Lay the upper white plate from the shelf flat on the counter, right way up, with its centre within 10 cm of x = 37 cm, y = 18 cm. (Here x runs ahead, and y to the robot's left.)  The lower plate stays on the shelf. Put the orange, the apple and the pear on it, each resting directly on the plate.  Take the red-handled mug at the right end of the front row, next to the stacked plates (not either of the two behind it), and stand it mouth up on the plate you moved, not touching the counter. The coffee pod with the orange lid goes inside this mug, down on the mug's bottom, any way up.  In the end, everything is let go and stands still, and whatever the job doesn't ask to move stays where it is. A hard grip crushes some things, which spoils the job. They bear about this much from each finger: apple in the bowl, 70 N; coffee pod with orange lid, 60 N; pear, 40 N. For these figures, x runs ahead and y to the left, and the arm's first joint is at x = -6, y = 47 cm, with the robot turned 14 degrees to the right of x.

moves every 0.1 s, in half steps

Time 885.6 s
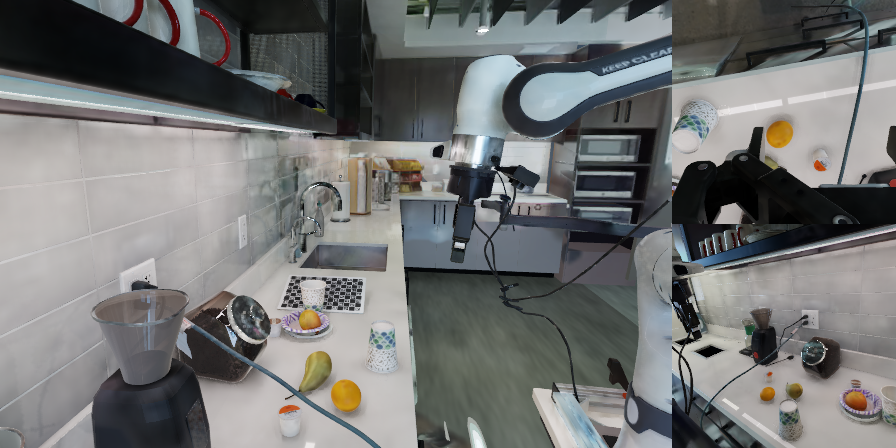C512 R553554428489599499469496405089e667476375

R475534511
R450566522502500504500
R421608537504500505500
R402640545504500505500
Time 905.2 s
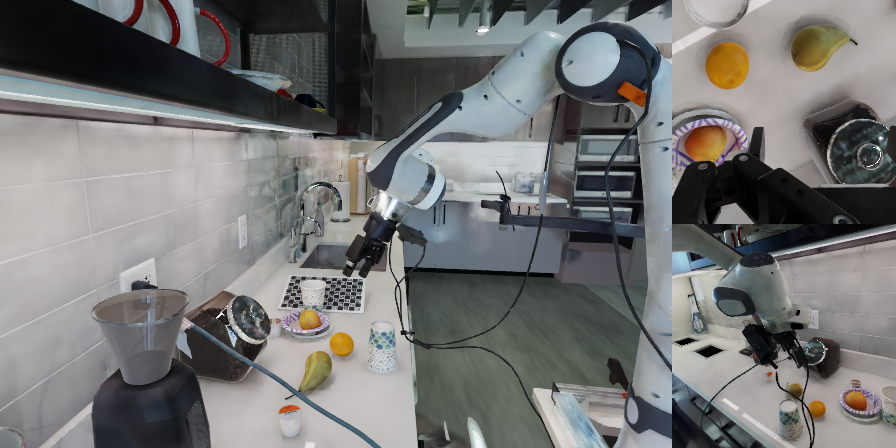C512 R509582487452588492451466420088e603471408

R534336402470536536500
R531336402472538537500
R523336405472538537500
R517336406470538536500
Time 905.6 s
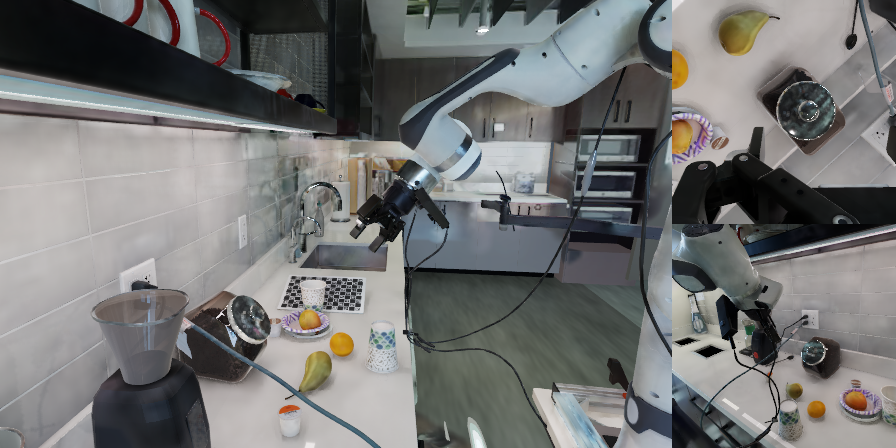C512 R511557473435575489447445436088e621465393

R507336407470538536500
R500336408469538538500
R489336408469538538500
R482338411469538538500
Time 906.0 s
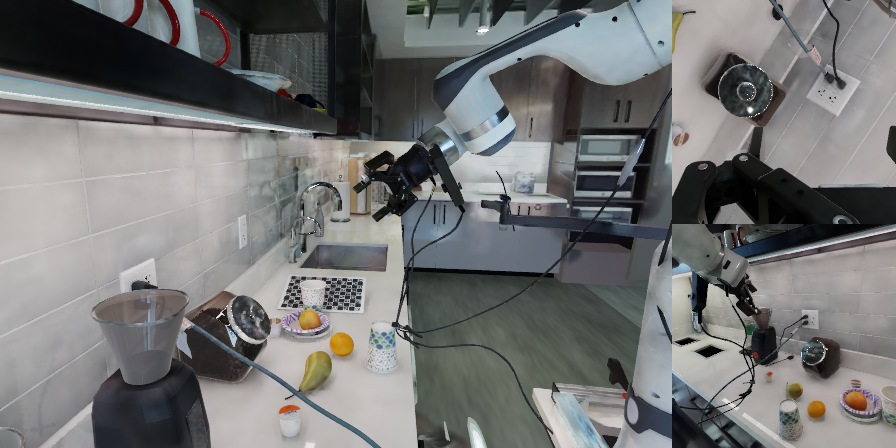C512 R510532459420559490450425456088e637465379

R475340416470540536500
R468342424473542535500
R462344425471542534500
R459346428470542536500
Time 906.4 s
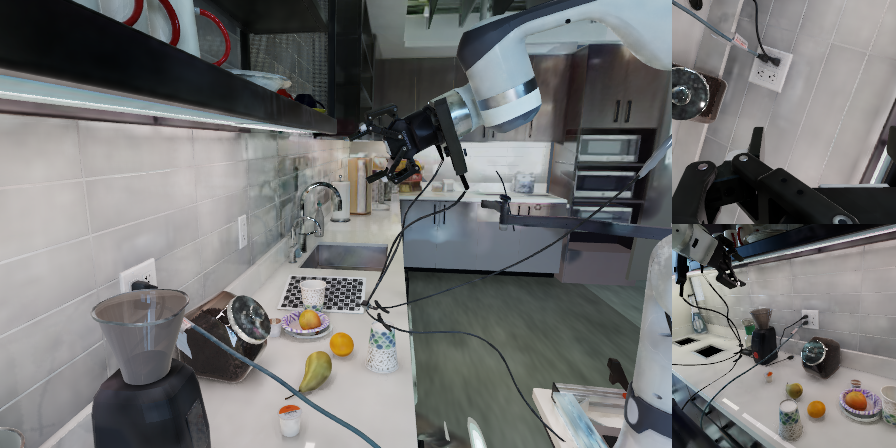C512 R506510447410544497458413474088e648469369

R458346429470540536500
R456346433470540536500
R438360448473536531500
R417372464475530527500
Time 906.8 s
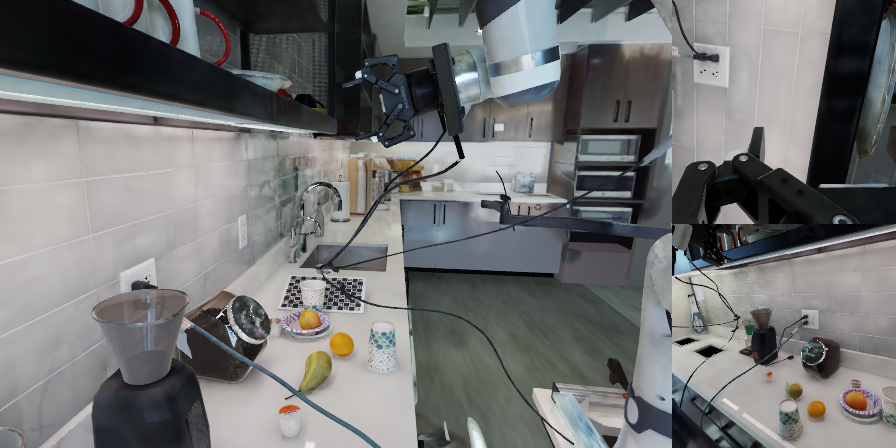C512 R499486433404526509474404495088e653472364

R407414490483522518500
R399448515488514509500
R416478530491510504500
R436490535492508502500
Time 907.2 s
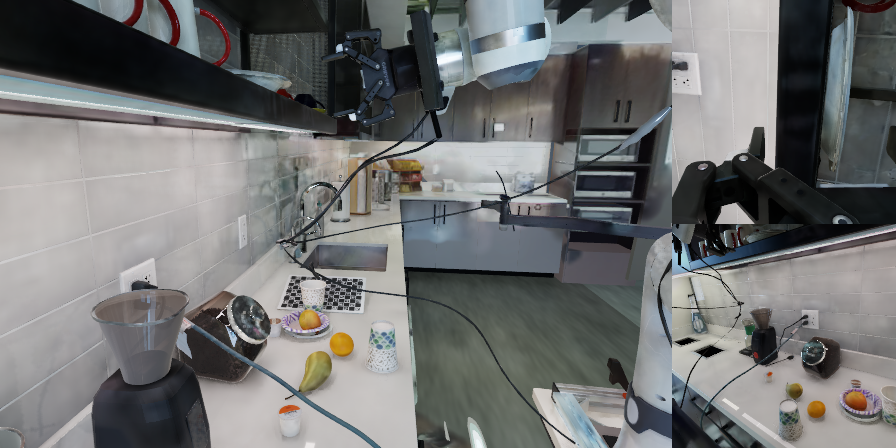C512 R491478430403521512479402500088e649470365

R456492528495508501500
R469488521497506501500
R477484516499506502500
R480484514499506502500
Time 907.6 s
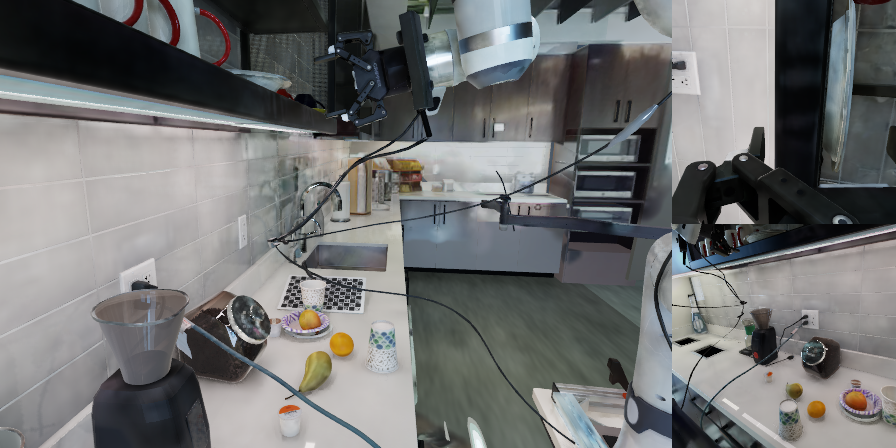C512 R487478432403521513479402502088e645468368

R481490512
R484496507
R489502503
R495502501
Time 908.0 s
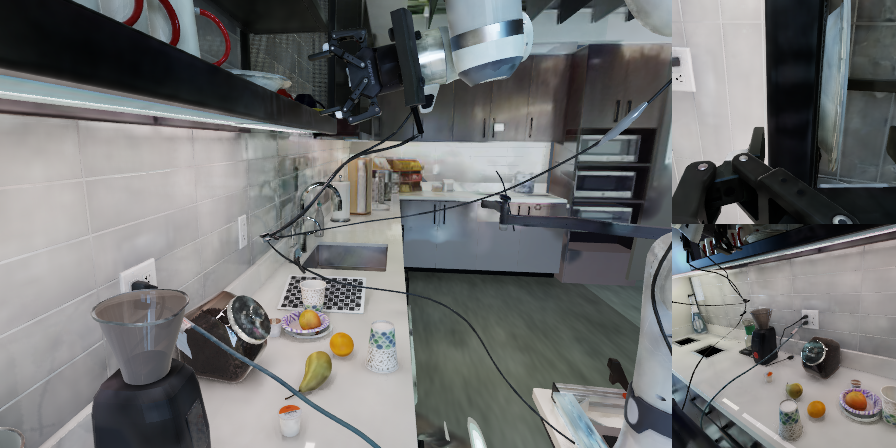C512 R485477434403521515479402503088e643467369

hold
R504498498
R505498499
R505500499
R505500499
R505500499
R505500499
R505500499
R505500499
R505502499
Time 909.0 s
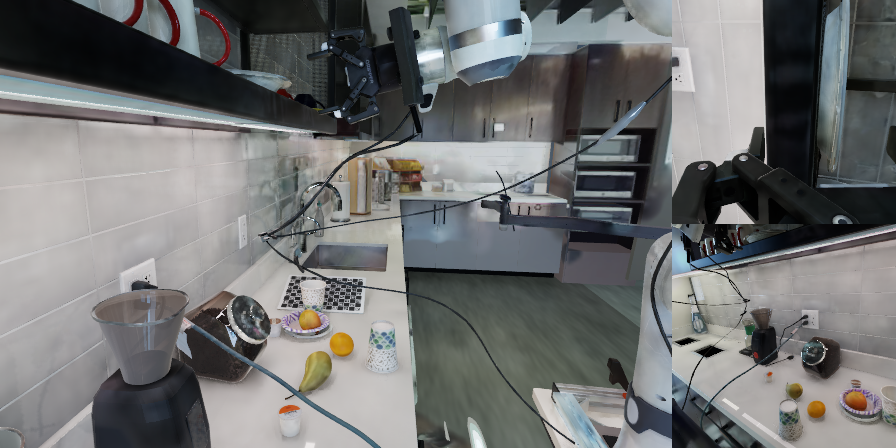C512 R485477434403521515479402503088e642467369

R505502499
R505504499
R503506499
R503506499
R503504499
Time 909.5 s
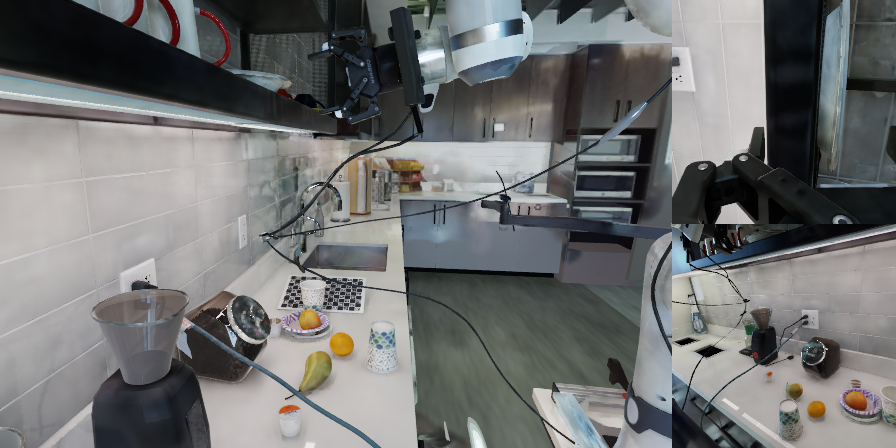C512 R485477434403521515479402503088e643467369

hold
hold
hold
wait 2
R501494498497500489460
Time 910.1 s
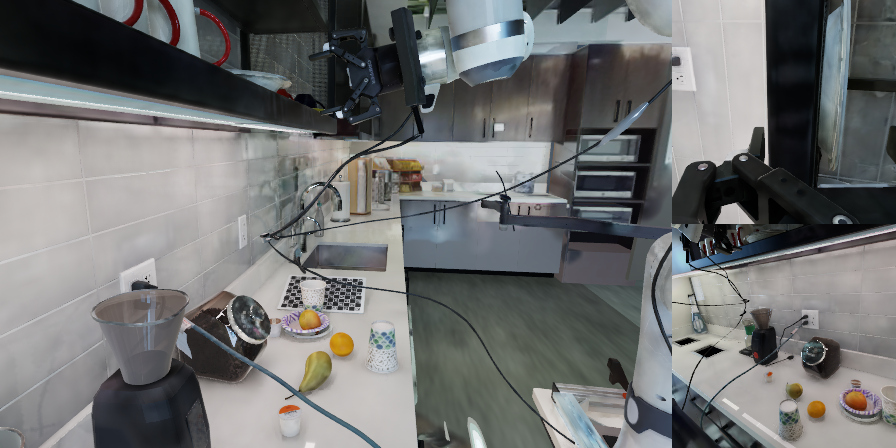C512 R485477434404522516478402503087e643468368

R504488498495500476460
R506482497494498462460
R511480497492500454460
R510474503490502450460
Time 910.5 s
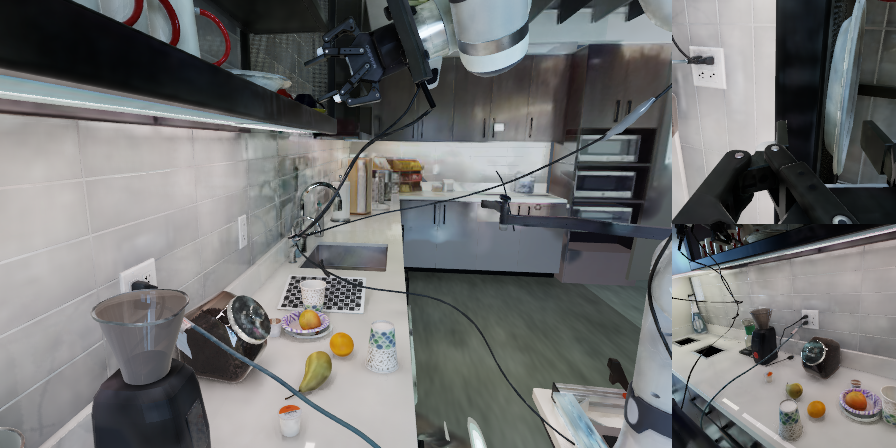C512 R486476432408537514463407504057e642469364

R502468504490504450461
R478472510492502465471
R452476516493502480480
R434486517494500490489
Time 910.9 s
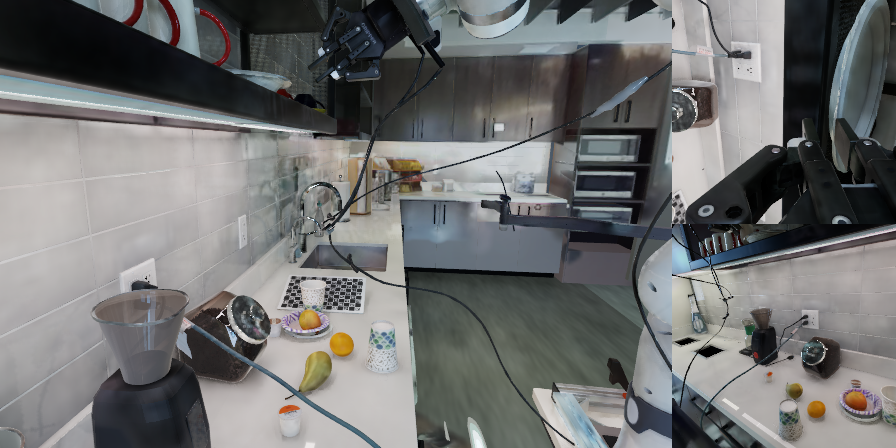C512 R488472432418555514445417508020e637469360

R425494521496498495500
R441494519
R456490516
R469486514
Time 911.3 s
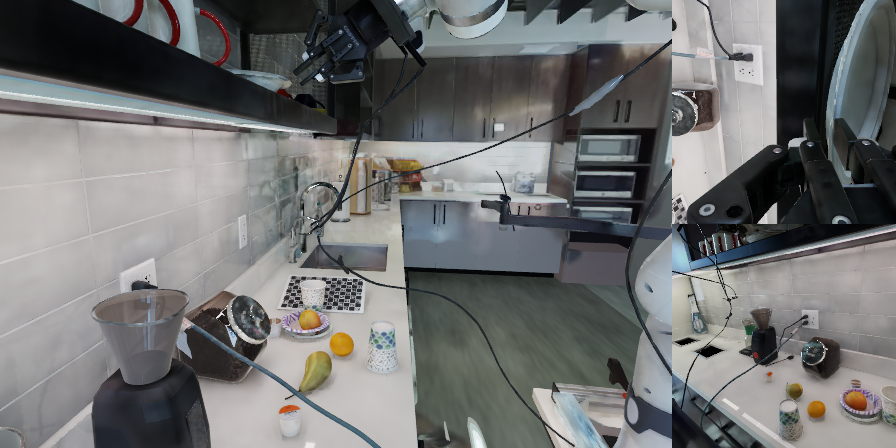C512 R481474433420558513443419509018e631467364

R477484512
R481484510
R481486510
R483490509
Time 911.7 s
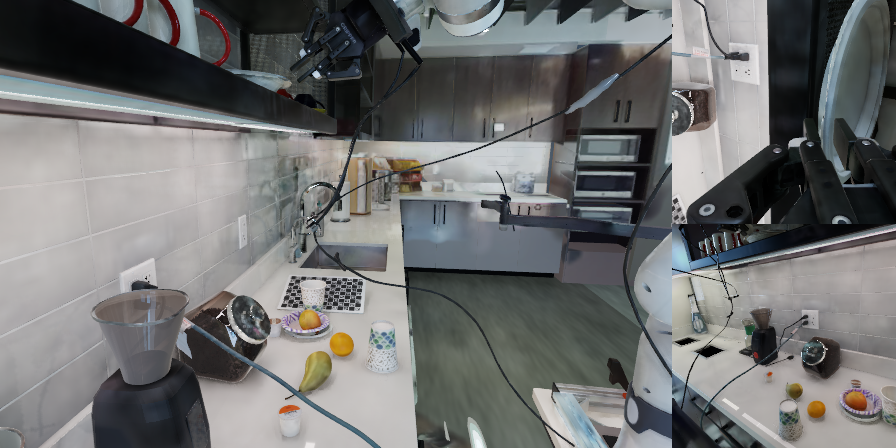C512 R480472434419558514443418508018e630467365

R487494506
R492498502
hold
R500500496
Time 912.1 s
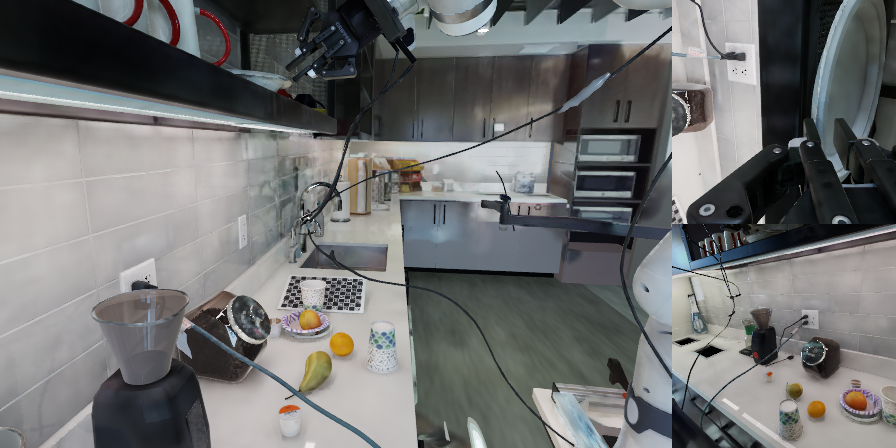C512 R478472435419557513443418509018e628466367

R503500495
R505500496
R505500496
R505500496
R504500498
R505500499
R505500499
R505500499
R504500500
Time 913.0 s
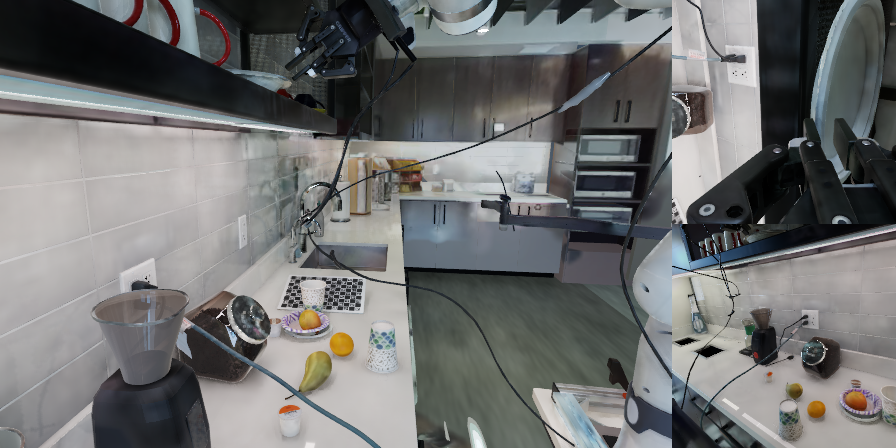C512 R478471434419557512443418509018e628466367

R504502500
R503502502
R495504504
R490506506
R488506505
R484506504
R481506505
R478504506
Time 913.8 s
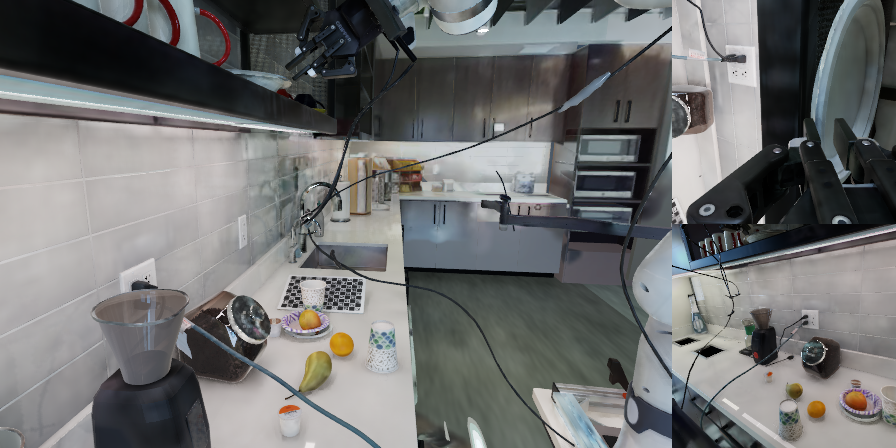C512 R478471434419557513443418509018e628466366

R477502508
R477500508
R477498508
R477496508
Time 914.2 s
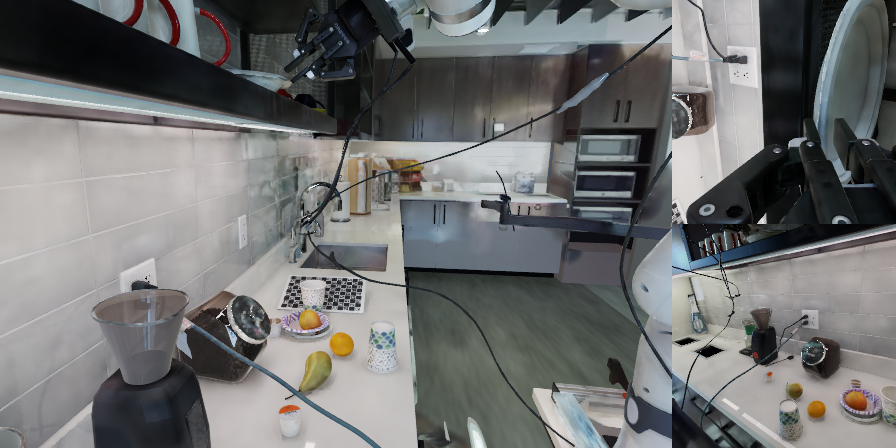C512 R478472434419558512443418509018e628466367

R478496506
R480494507
R479494509
R479492509
R479492509
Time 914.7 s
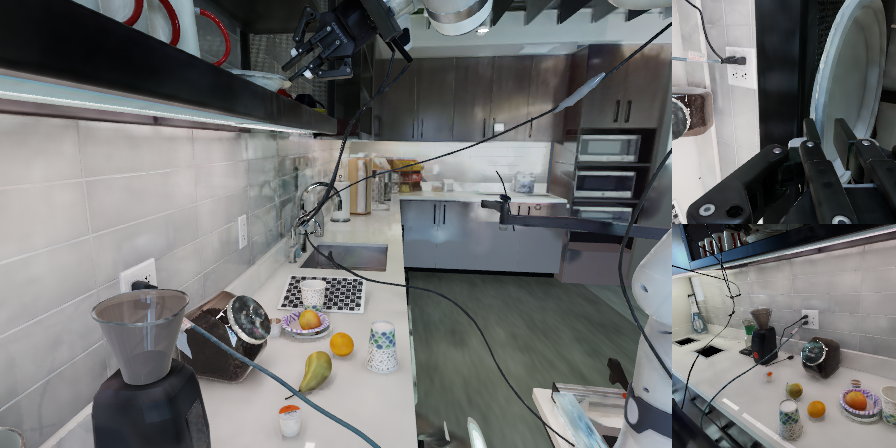C512 R476472434419558512443418509018e627466368

R483490509
R486488508501502505500
R490490506
R491494504
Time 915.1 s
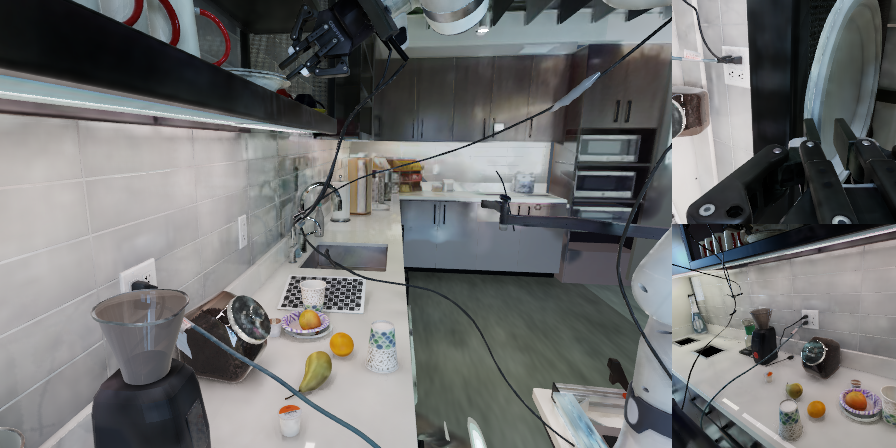C512 R475471435419557512443418508018e626466369

R492496502
R492496502
R492496502
R493498500
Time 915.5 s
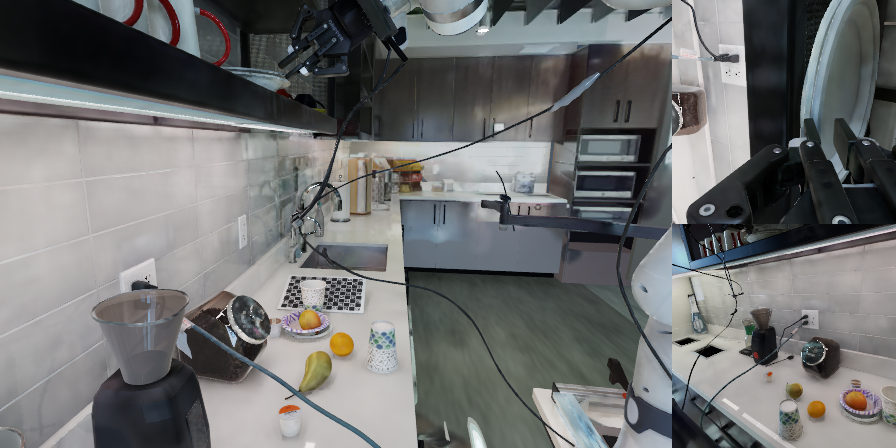C512 R475470435418556513444417508018e626466369

R494500499
R497500498
hold
hold
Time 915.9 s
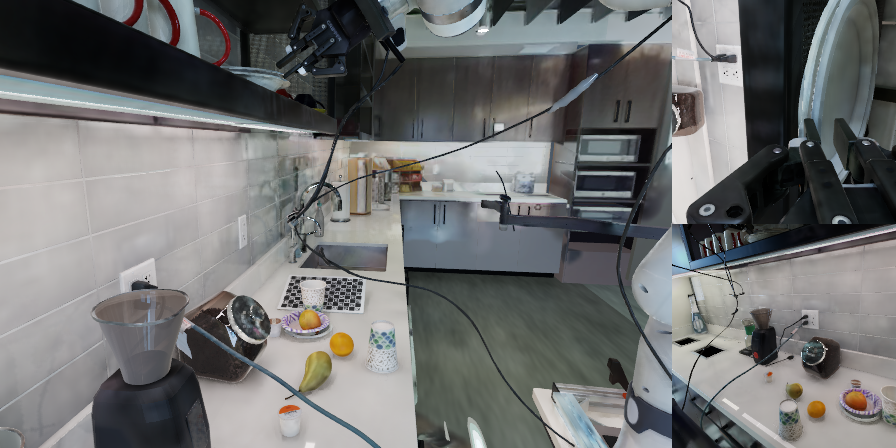C512 R474470435418556513445417509018e626466369

hold
hold
hold
hold
R502498501502500508500
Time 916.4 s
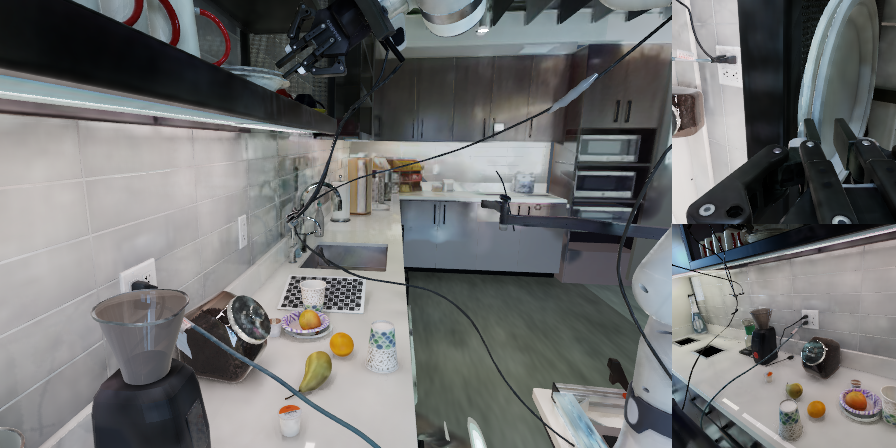C512 R474470435418555513445417509018e626466369

R502494501503500515500
R503496499504500525500
R505500499506498534500
R510506499508498537500
